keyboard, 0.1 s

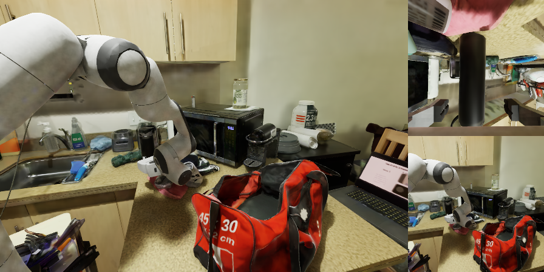R -265 382 818, -65 0 76, -76 2 -65, 78. Camera 515, -1 33 94, 100 3 0

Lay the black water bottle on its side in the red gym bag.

-
